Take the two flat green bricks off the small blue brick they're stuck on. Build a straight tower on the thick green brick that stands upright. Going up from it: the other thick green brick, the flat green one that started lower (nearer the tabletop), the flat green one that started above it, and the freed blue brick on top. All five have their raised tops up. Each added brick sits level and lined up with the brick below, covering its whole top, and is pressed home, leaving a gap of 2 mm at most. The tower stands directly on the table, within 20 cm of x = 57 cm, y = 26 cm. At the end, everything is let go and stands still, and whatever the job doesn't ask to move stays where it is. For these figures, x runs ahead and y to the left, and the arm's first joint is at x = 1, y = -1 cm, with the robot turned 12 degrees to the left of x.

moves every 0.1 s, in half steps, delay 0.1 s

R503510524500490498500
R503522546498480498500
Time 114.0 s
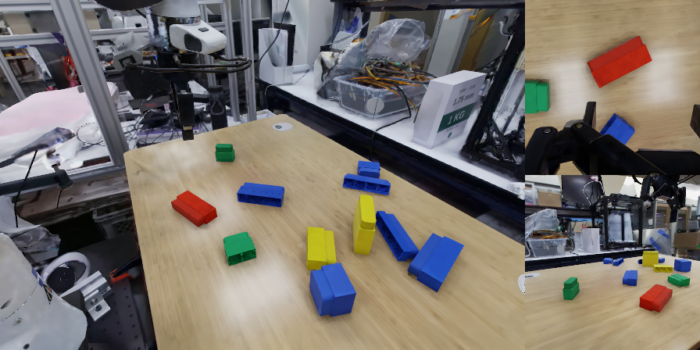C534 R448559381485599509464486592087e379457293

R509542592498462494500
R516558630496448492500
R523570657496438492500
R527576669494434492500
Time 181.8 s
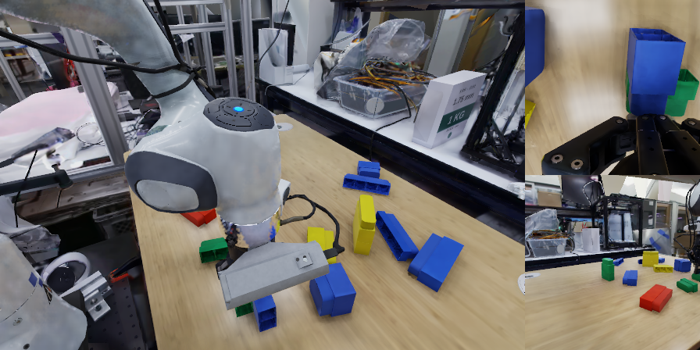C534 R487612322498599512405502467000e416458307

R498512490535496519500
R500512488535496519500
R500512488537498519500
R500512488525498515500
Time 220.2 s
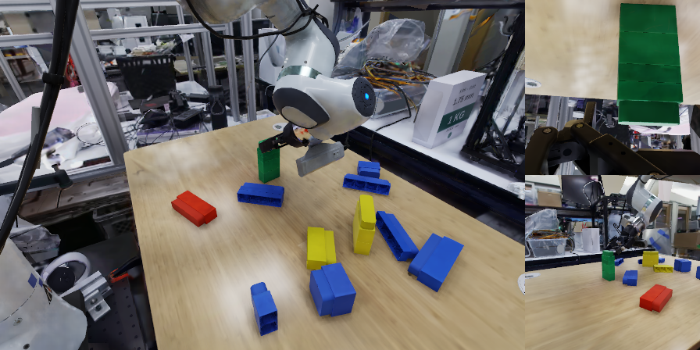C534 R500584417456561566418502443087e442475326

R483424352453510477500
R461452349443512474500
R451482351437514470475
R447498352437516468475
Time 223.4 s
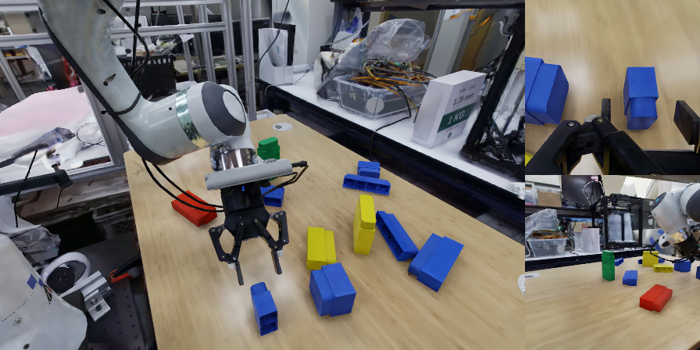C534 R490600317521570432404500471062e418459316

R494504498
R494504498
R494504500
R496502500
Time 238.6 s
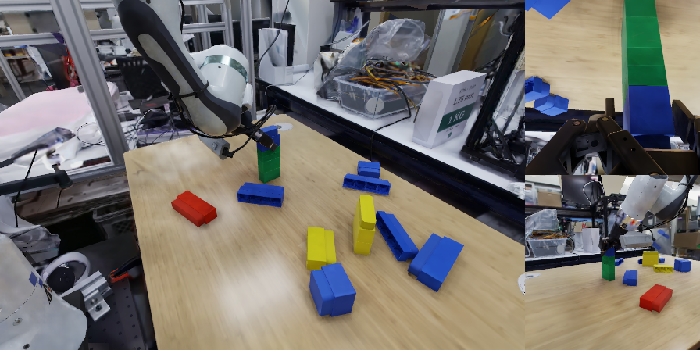C534 R495590423556573540443498582063e426465327

R477410485
R465376475
R459364465
R456366453
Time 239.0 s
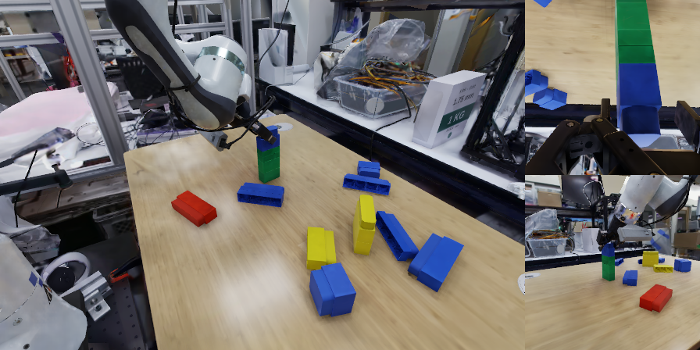C534 R493580424556572541444496583063e421463324

R460388451496498496500
R466410451
R475438459
R483458465
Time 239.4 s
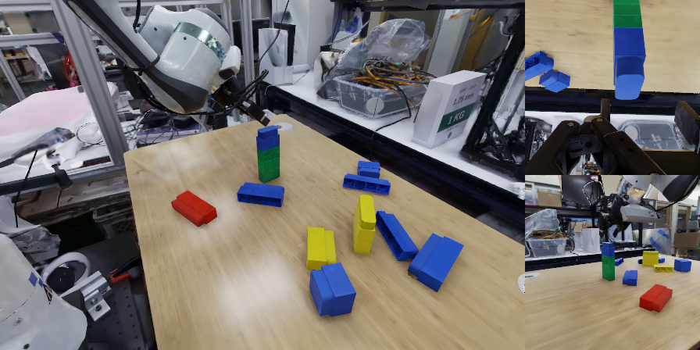C534 R489568421556572540445497583063e411458319

R489470472
R491476478
R491476482
R491476482
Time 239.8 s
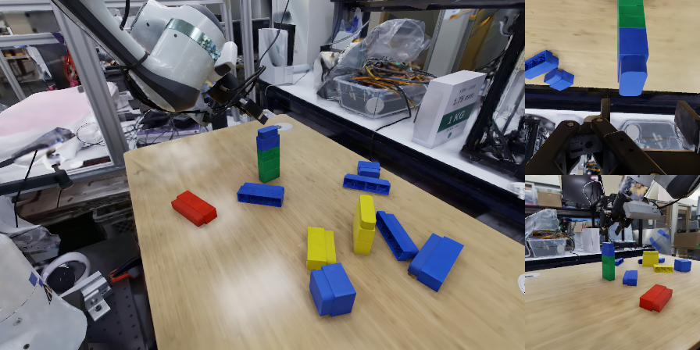C534 R488567420556573539445498583063e408457317

R493476484
R496480488
R496488494
R496496498
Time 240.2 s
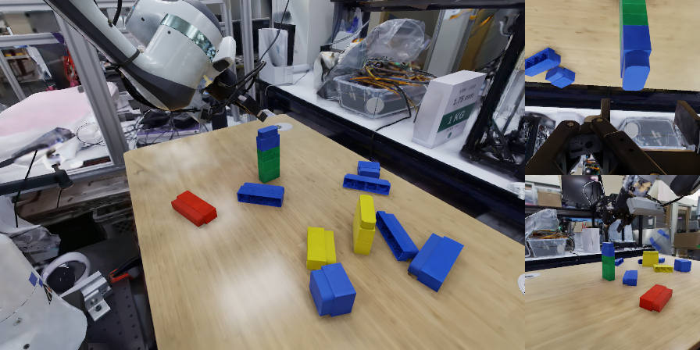C534 R488564418556572540444498583063e405457315

R498504502
R500506504
R500506506
R502504506
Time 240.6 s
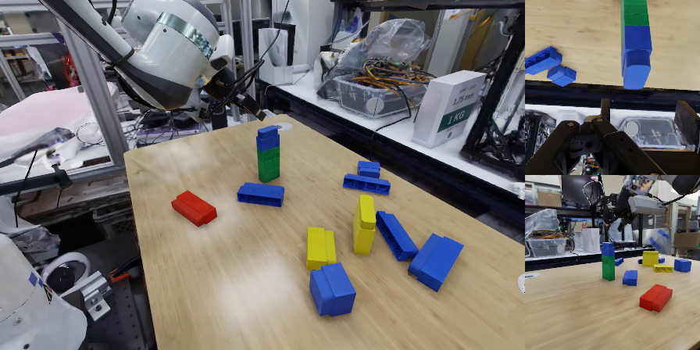C534 R487563417557572540443498582063e404456315

R502504506
R502504506
R504504504
R504504504
R504504504
R504502506
R504498506
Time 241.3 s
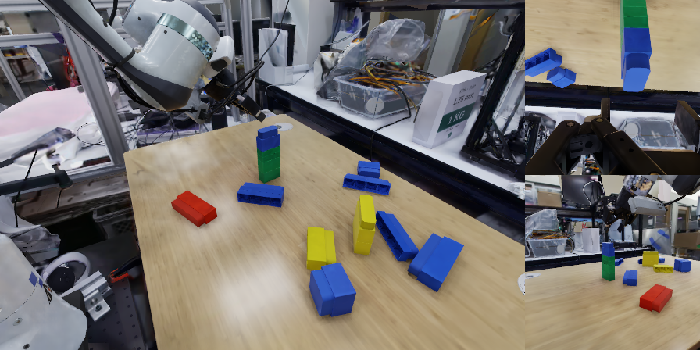C534 R487564417556572540444498583063e404456315

R504496506
R502496504
hold
hold
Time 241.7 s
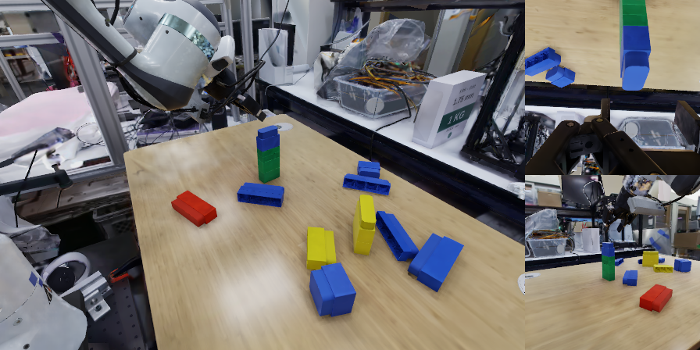C534 R487564418556572540443498582063e405456315

hold
hold
hold
hold
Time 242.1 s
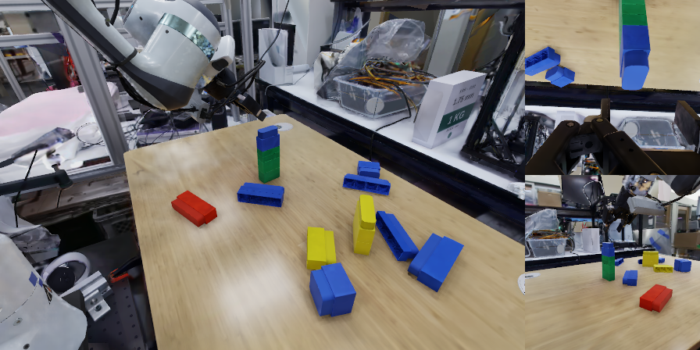C534 R487564418556572540443498582063e405456315

hold
hold
hold
hold
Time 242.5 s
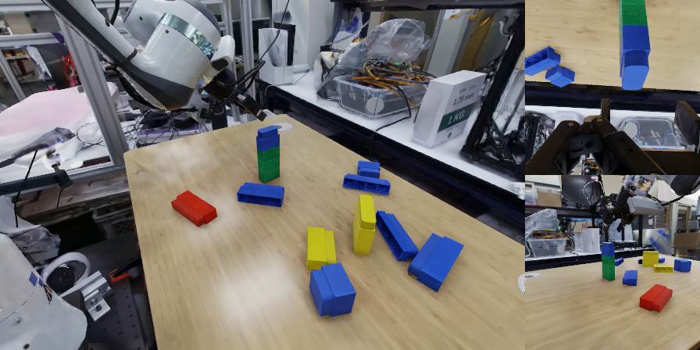C534 R487564418556572540443498582063e405456315

hold
hold
hold
hold
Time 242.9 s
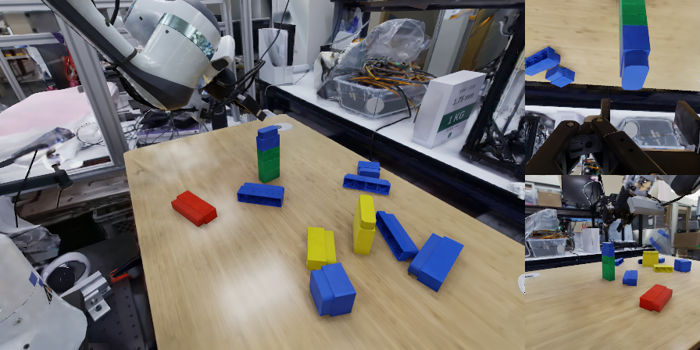C534 R487564418556572540443498582063e405456315

done
